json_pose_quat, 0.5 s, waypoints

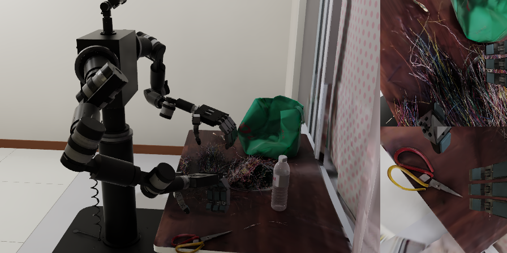R 352 -413 91, 1 -26 -97, -96 -26 6, 71, tips -113 -55 137, -127 -134 136, -103 -155 137, -79 -174 129. L 357 215 106, -13 15 -98, 97 22 -9, 114, tips -110 42 144, -160 174 128, -136 196 128, -107 213 121. Camera 463 -1776 913, -9 93 -34, 99 10 0
{"right": {"position": [0.352, -0.413, 0.091], "rotation": [0.101, 0.788, -0.601, 0.082], "gripper": 0.071, "thumb": [-0.113, -0.055, 0.137], "index": [-0.127, -0.134, 0.136], "middle": [-0.103, -0.155, 0.137], "ring": [-0.079, -0.174, 0.129]}, "left": {"position": [0.357, 0.215, 0.106], "rotation": [0.096, -0.623, -0.776, -0.017], "gripper": 0.114, "thumb": [-0.110, 0.042, 0.144], "index": [-0.160, 0.174, 0.128], "middle": [-0.136, 0.196, 0.128], "ring": [-0.107, 0.213, 0.121]}}

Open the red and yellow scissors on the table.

{"right": {"position": [0.298, -0.547, 0.072], "rotation": [0.090, 0.800, -0.590, 0.068], "gripper": 0.070, "middle": [-0.103, -0.154, 0.137], "ring": [-0.078, -0.173, 0.129]}, "left": {"rotation": [0.095, -0.623, -0.776, -0.017], "thumb": [-0.110, 0.043, 0.144], "index": [-0.160, 0.173, 0.128], "middle": [-0.135, 0.196, 0.128]}}
